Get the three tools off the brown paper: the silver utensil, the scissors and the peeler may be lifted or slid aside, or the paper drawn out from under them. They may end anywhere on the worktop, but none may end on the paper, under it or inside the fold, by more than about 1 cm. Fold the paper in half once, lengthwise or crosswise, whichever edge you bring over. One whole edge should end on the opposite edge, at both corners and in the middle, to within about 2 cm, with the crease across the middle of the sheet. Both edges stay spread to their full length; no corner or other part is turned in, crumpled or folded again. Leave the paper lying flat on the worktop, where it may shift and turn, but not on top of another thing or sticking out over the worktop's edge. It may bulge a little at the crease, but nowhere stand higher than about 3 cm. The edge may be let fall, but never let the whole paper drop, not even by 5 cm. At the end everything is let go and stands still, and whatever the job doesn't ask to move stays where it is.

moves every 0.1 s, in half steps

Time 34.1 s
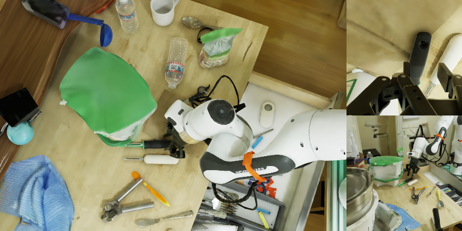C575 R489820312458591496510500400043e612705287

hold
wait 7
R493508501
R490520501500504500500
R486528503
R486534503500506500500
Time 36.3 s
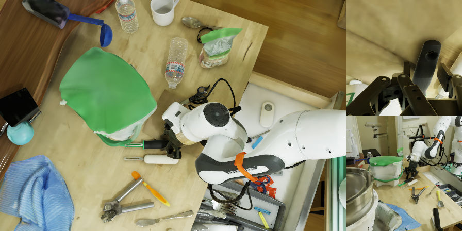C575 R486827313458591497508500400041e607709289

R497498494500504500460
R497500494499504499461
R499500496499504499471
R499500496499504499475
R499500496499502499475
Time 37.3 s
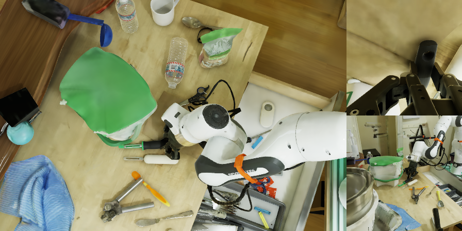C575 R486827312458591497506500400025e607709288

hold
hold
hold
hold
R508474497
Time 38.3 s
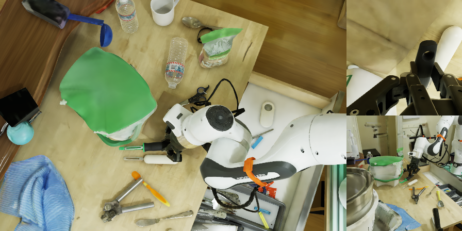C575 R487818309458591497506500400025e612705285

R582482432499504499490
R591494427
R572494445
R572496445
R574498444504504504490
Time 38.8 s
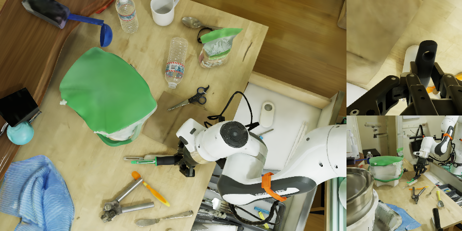C575 R498818297460592497505498400025e620700280

R575500439504504504490
R567498448504504504490
R552510465
R538520485
R528528494
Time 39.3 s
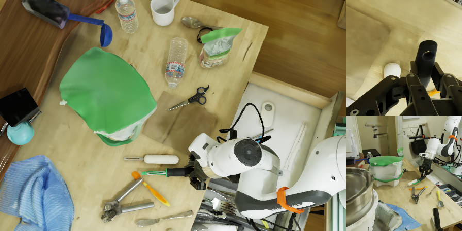C575 R506820288460592498504499400025e624698278

R521530499
R514526497
R508522497
R504520496
R504520496
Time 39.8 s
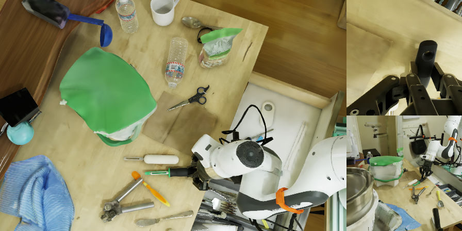C575 R508825289460592499503500400025e622698278

R504518496
R504514493
R504508493
R506504494
R506500494
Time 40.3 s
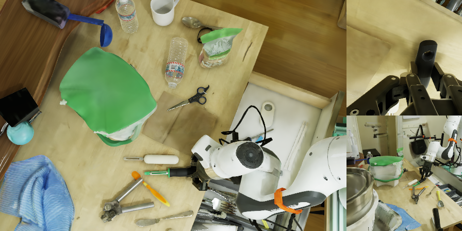C575 R507827289460591499503500400025e621699278

R506500494499500504517
R507500496499500504517
R507500496500498503517
R507500501500498503510
R507500504
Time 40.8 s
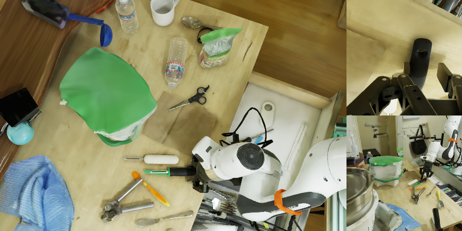C575 R508827288459591499502499400043e621699278

R507500504
R506500503
R504498501
hold
hold
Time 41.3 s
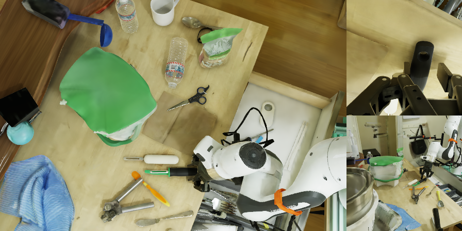C575 R508827288458591499503500400043e621699278

hold
hold
hold
hold
hold
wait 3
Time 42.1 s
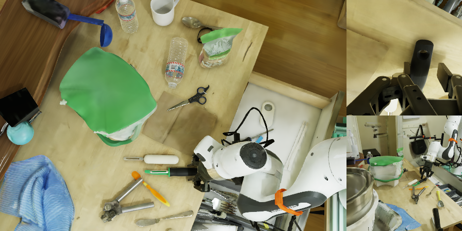C575 R508827288458591499503500400043e622699278

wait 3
R500470500
R500440500
R501436530501496493500
R504444561503492486500
R503462568503490486500
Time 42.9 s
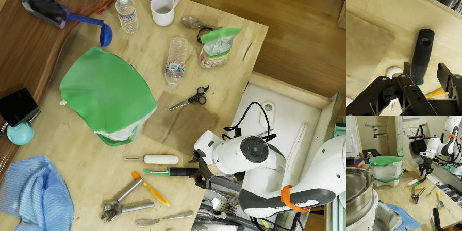C575 R509819291460592498505500400043e627696278

R498486586506488483500
R496504592504486482500
R494514596506486480500
R488520602506484477500
R486524607506484477500
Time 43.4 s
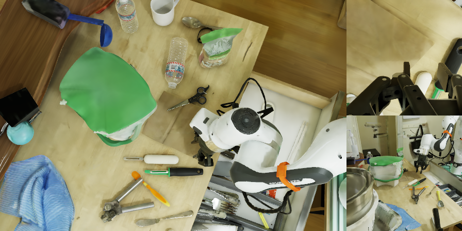C575 R512817307470595497512500401043e628697281

R481526606506484477500
R481528609506484477500
R481528609506484477500
R481528609507484479500
R481528612507484479500
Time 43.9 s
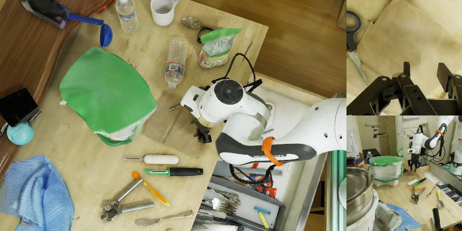C575 R513819324482598496521500402042e621700287

R483528613509484477500
R483528607506484477500
R483526585506488483500
R481524575506490483500
R484524566506490486500
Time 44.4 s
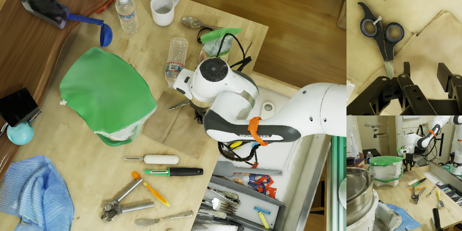C575 R513821339491600497528499404042e615705293

R486522562506490486500
R487520558507492487500
R489518554506494489500
R489518548506494489500
R490518544504494490500
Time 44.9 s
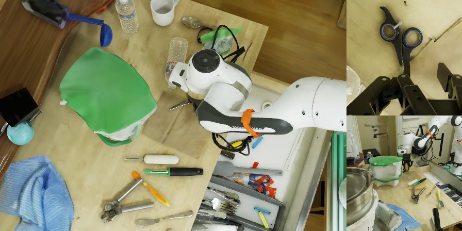C575 R512822345496600497531499405042e612708295

R491518542506494492500
R491518542506496492500
R493518541507496490500
R493516535506496492500
R493516530506496492500
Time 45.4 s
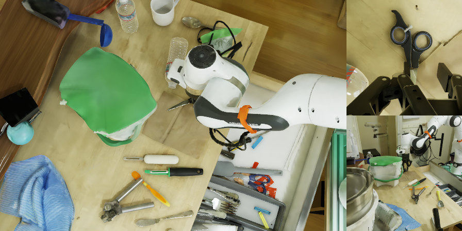C575 R512822348498600498533499406042e610709297

R493514524504498493500
R493514524506498494500
R494514523506498494500
R494514523506498494500
R494514520
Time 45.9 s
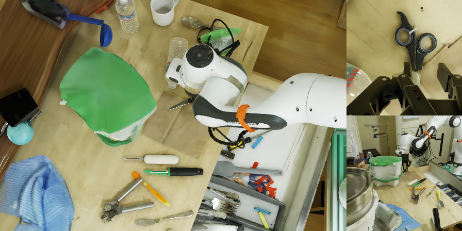C575 R512823350499600499534499406042e609710297

R493510513
R494506506
hold
R500496497
R501494496
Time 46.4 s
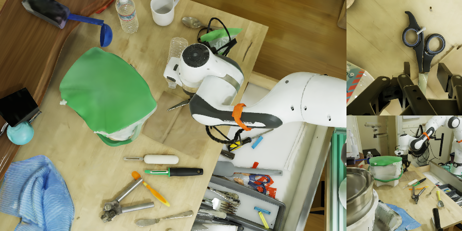C575 R511825352501600500535500406042e607712298

R503496494
R503496494
R504498496
R506498497
R506498497
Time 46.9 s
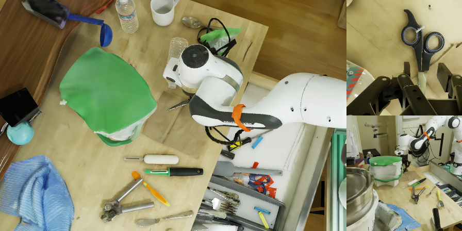C575 R510824351501600500534500406042e607712298

R506498497
R506498497
R506498497
R506498497
R506498497
R504498499
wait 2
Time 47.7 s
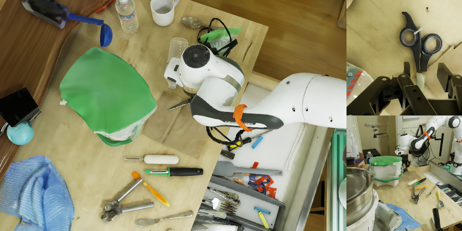C575 R511824351501600500534500406042e607712298

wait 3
R496508501
R494512500
R493516499
R492520500
R489524500
R487524501
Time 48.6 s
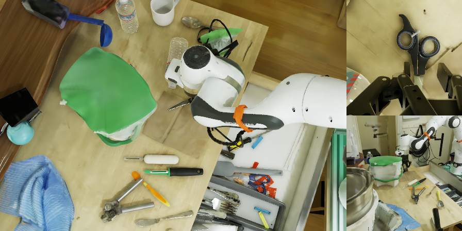C575 R512825350502600500534499406042e607712298

R486528503
R484530504
R484526504
R484528504
R484528504
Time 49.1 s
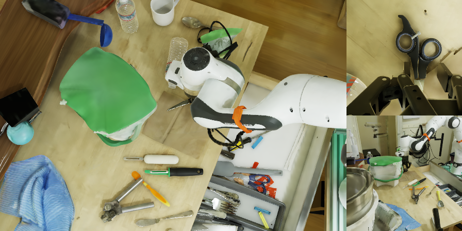C575 R512828350502600500534499406042e607712298

R484526504
R484528504
R483530503
R483526503
R483530503
R483536503
R483536503
R483542503
R500500500500500500500
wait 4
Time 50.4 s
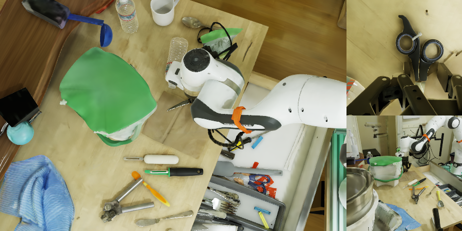C575 R512829350502600500534499406042e606713298

R500502500500500500460
R500502500500500500460
R500502500500500500461
R500506500500500500471
R500506500500500500479
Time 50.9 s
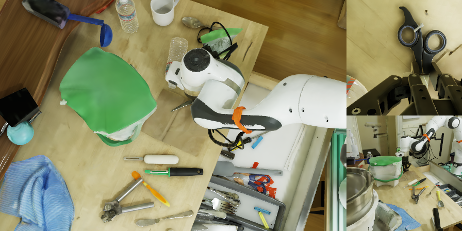C575 R512829350502600500534499406021e607712298

R500506500500500500480
R500506500500500500480
R500506500
R500506500
R500506500
R500506500
R500506500
R500504500
R500504500
R500504500
R500504500
R500504500
R500504500
R500504500
R504478501
R508452503500504500490
R517448506500520500490
R525446509500534500490
R535454513499546501490
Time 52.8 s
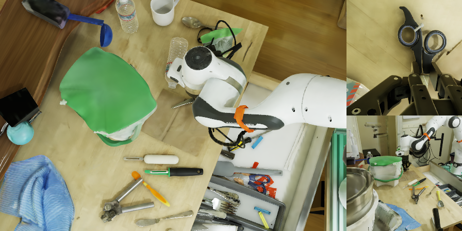C575 R514826351502600500524500403021e608711298

R541462513499550501490
R544470510499552501490
R541472507499554504490
R538472504499556504490
R535472504499556507490
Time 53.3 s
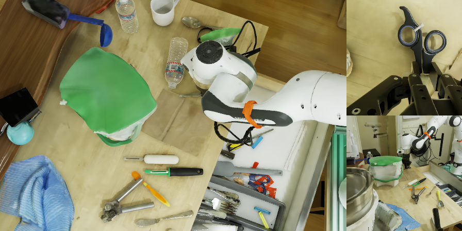C575 R523825355504600500491501400021e612708297

R531474503499556507490
R527478501500554508490
R520490500499544507490
R513498499499532507490
R507502496499522507490
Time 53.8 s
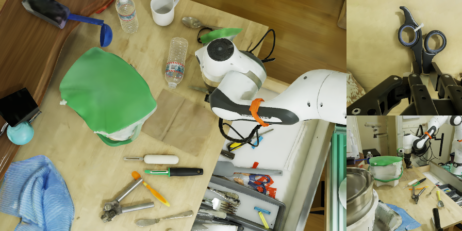C575 R529827357503600500464501407021e614706296

R500500497500516506490
R496498496500510506490
R490496496500506506490
R489500497500504506490
R489502497499504507490
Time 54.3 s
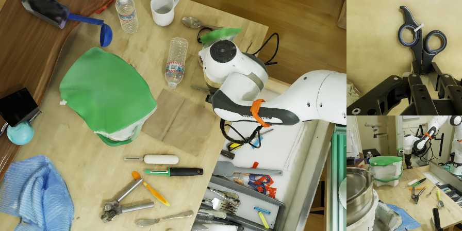C575 R530829357503600500460501408021e614706296

R487504496500502506490
R489504494499502504490
R489502494
R489498494
R489498494499502504516
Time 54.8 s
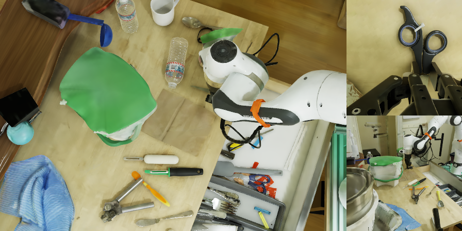C575 R530829357502600500460501408021e614706296

R489498494499502504516
R489498494499502504516
R489498494499502504508
R486496494
R487496496
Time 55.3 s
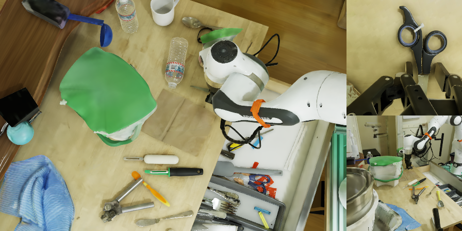C575 R530829357502600500459501409037e614706296

R489496497
R489496497
R489496497
R490496499
R493496501
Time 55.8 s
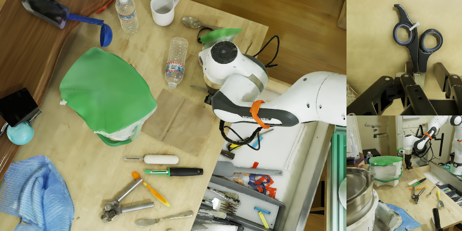C575 R529829356501600500459500409037e614706295

R496496504
R497496506
R500496506
R499496504
R497496503
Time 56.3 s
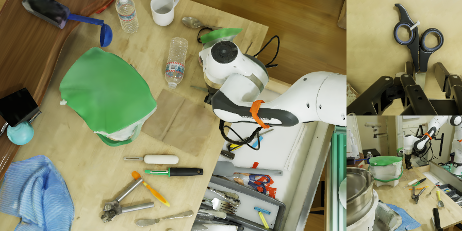C575 R529829356501600500458500409037e614706295

R499496501
R497496500
R497498500
hold
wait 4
R493474499
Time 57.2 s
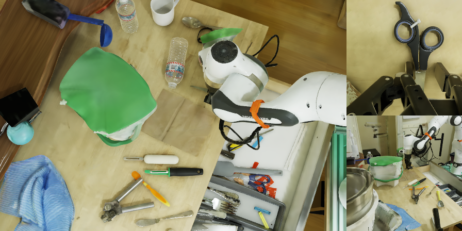C575 R529829356500600500459500409037e614706295

R486448494
R460454486
R443466477
R436486473
R451500479
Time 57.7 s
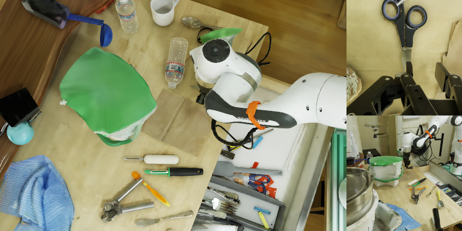C575 R521822354499600500461500408037e613707294

R453512484
R460514491
R462512493
R466510491
R470508493
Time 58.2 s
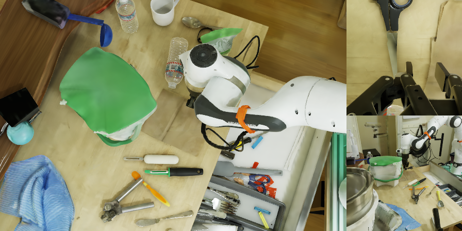C575 R514824352499600501461500408037e608710295

R476506493497504497500
R477506494
R480506494
R480506494
R484506496
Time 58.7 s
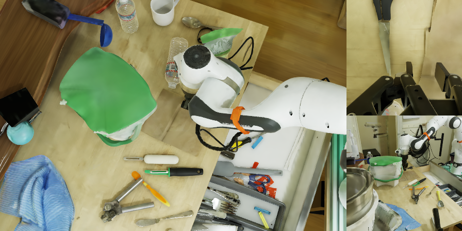C575 R510824350499600500462500408037e606712295

R490504496
R494504497
R499504499500506497500
R500502497500506497500
hold
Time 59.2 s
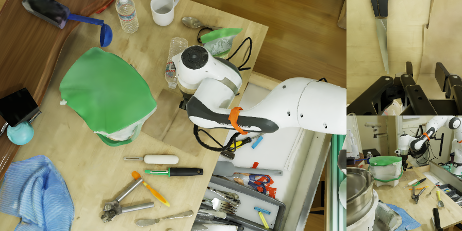C575 R509824350499600500461500408037e605713295

hold
hold
hold
R501502504
R501500504
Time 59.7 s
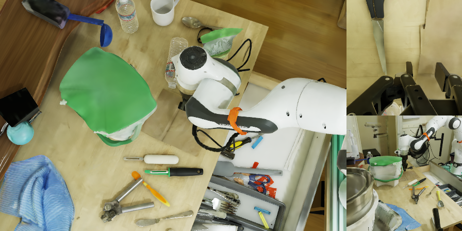C575 R508825349500600499459499409037e605713295

R503500506
R503500503
hold
hold
hold
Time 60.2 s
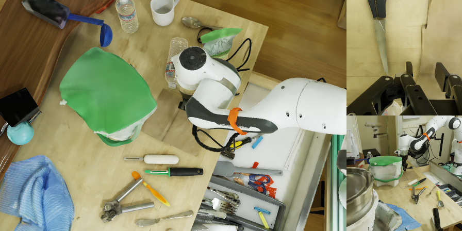C575 R509825350500600500459500409037e604713295

hold
R500504497
R499510496
R499514496
R499518496
R499520499
R499516499
R497518500
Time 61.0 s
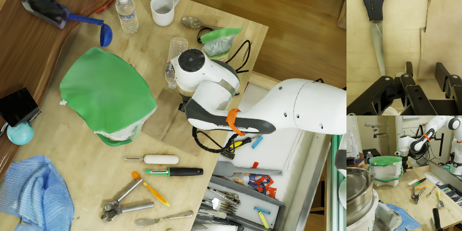C575 R509827349502600499459500409037e604714296

R496518501
R494514503
R494518503
R494520503
R494518503
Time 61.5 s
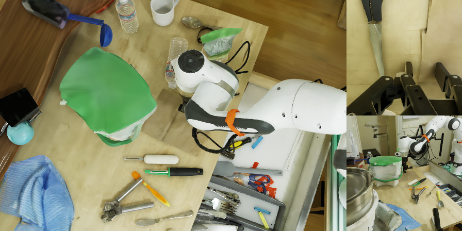C575 R509829349502600499459500409037e603715296

R494522503
R496528501
R496528501
R496534501
R500500500500500500500
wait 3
R500492500500500500492
R500484500500500500491
R500488500500500500486
R503494500500500500492
R504496499500500500474
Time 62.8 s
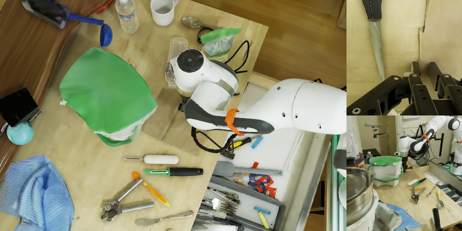C575 R508828349502600499460500409019e603715296

R504496499500500500480
R504496499500500500483
R504496499500500500492
R504496499500500500492
R504496499500500500492
R504496499
R504496499
R504496499
R504496499
R504498499
